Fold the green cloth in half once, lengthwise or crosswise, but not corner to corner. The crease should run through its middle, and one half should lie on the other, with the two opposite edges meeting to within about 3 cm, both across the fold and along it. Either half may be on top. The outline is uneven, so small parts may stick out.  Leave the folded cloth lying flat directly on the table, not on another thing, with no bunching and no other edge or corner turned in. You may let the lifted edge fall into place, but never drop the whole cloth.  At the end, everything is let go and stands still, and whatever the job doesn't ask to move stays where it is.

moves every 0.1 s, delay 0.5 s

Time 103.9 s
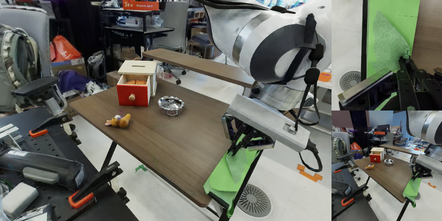C532 R547591342481597513418477553009e464462295

R459470510492502490492
R458474511493502490492
R457477513493502490492
R457483513494502490492
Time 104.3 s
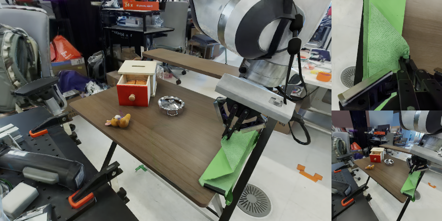C532 R543583349486599510416483552009e460455298

R457487514494502490492
R457492514494502490492
R457494515494502489492
R458496516495502489492
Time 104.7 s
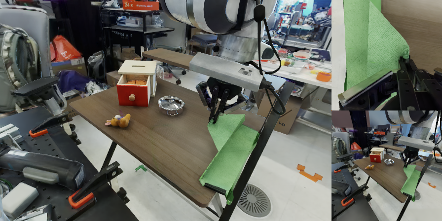C532 R534576357494600504415493553009e452445303

R458496517496502490492
R469494510498502493492
R472494508498502493492
R476494506498502493492
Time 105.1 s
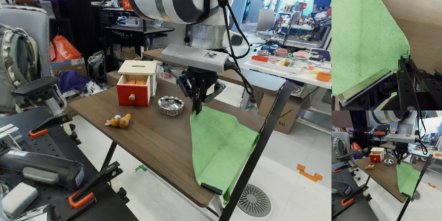C532 R523574364501600497415503553009e445439308

R477495505499502493492
R481495504500501495492
R482495503500501496492
R485494501500501496492
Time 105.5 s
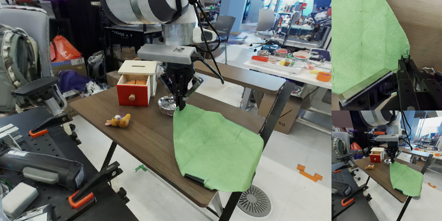C532 R512575372509599492416512553009e439436314

R486494501500501496492
R485495501500501496492
R485495501500501496492
R486495501501501496492
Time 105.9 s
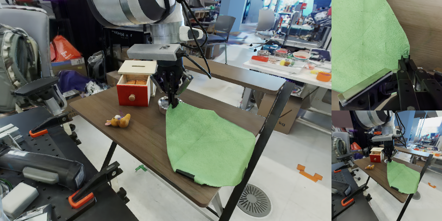C532 R508575375512599490416516553009e436436317

R486495500501501496492
R487495499501501497492
R490494498501502497492
R492493496501502497492
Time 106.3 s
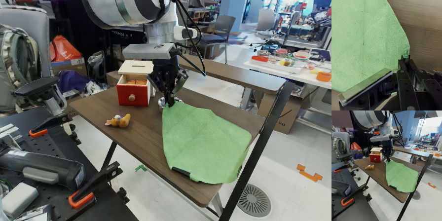C532 R505576377514598488417518552009e434436319

R494493495501501498492
R494493495
R494493495
R494494495
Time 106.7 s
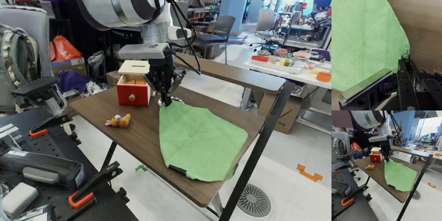C532 R503576378515598488417519552009e433436320

R495496496
R496498498
R498499499
hold
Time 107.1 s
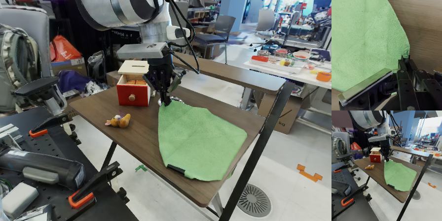C532 R502576378516598488417520553009e432435320

R501501501
R502502501
R502502502
R502502502
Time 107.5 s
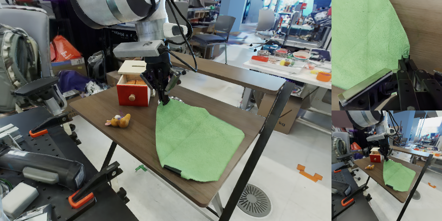C532 R501574377517598488418521553009e431433319

R502502502
R502502502
R502502502
R502502502
R502502502
R502502502
R501502502
R501502501
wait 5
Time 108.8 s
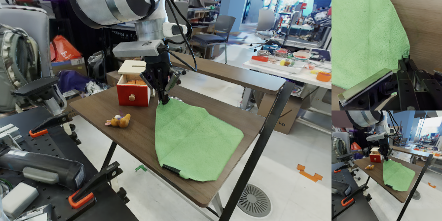C532 R501574377517598488418521553009e431433319

hold
R506489496501502501492
R512479492502503503492
R517469487504503505492
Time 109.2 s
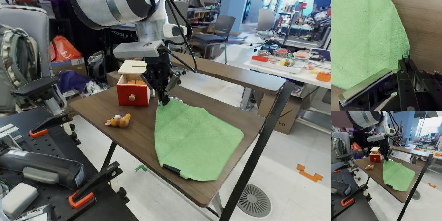C532 R501575377517598488418521553009e432433319

R518462482505502508492
R518461479506501511492
R516463478506501512492
R518470477507500513492
R519476477507500513492
R520486478508499514492
